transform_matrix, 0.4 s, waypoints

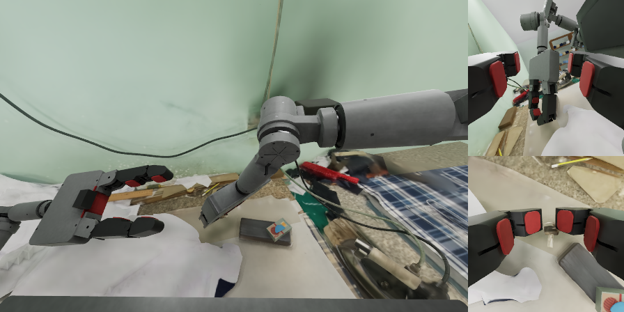R 501 64 65, 36 30 -89, 62 -78 -1, 3. L 386 180 296, -2 -98 18, -91 -5 -41, 106. Base. Camera 131 -1 598, 82 1 -58, 1 -100 0
right matrix: 0.694 0.625 0.358 0.501 0.550 -0.781 0.297 0.064 0.465 -0.009 -0.885 0.065; gripper: 0.003
left matrix: -0.409 -0.912 -0.020 0.386 0.168 -0.054 -0.984 0.180 0.897 -0.406 0.176 0.296; gripper: 0.106
base: 0.000 0.000 0.000

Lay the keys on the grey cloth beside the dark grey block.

right matrix: 0.694 0.625 0.358 0.503 0.550 -0.781 0.297 0.064 0.465 -0.009 -0.885 0.057; gripper: 0.000
left matrix: -0.409 -0.913 -0.020 0.387 0.167 -0.053 -0.984 0.180 0.897 -0.406 0.174 0.296
